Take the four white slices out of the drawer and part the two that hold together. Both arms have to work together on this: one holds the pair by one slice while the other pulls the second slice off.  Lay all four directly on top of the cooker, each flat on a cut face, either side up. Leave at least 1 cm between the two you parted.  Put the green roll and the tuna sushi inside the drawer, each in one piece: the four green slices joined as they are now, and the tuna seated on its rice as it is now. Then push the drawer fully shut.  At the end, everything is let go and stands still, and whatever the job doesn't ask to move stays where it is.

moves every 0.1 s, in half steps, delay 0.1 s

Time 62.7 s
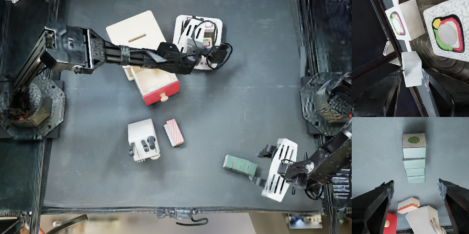C575 R550719272467593513463500407054 L509724388510553584472583451026

L500500500500500500508
hold
hold
hold
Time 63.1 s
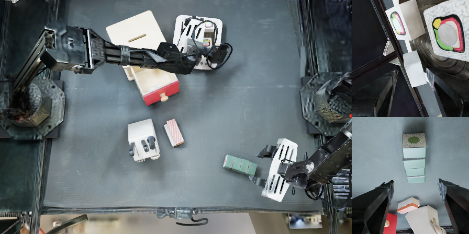C575 R550719272467593513463500407054 L509724388510553584472583451033

L500500484
L501500466
L499464451496504501500
L500428447491508503500
L498420457479514507500
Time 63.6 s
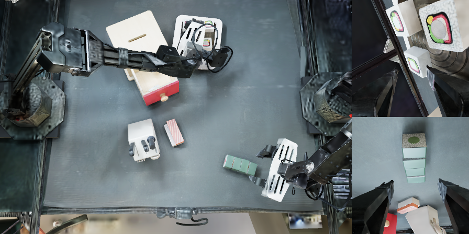C575 R550719272467593513463500407054 L510718382511555583470582450033

L495434469470518512500
L496448473464520511500
L497454477462520511500
L499452480460518508500
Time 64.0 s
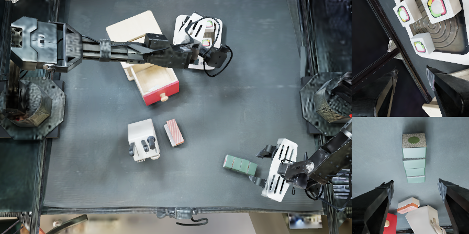C575 R550719272467593513463500407054 L508708376514569571457569442033

L499454478460518508500
L498460475460518508500
L496464473460520508500
L490474470462520509500
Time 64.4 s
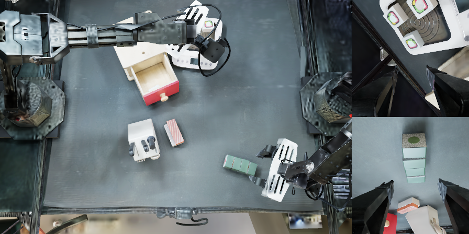C575 R550719272467593513463500407054 L507701372515584551445550434033

L486480470462520509500
L481488467462520511500
L477496466460520510500
L473504464460520510500
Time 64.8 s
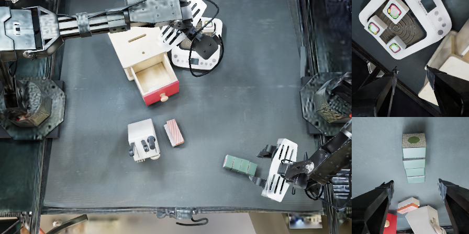C575 R550719272467593513463500407054 L502698365513596526431528433033

L469510461460520510500
L464520458460522510500
L456530455460522510500
L450540454460522512500
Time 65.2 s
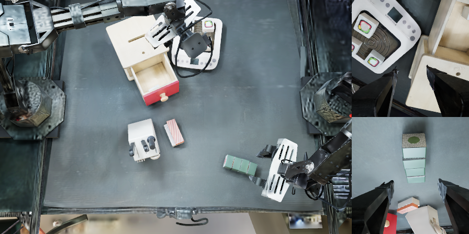C575 R550719272467593513463500407054 L496700358508600503421508439033

L449544452459522514500
L450542454461520514500
L456538459466518513500
L463532464470514510500
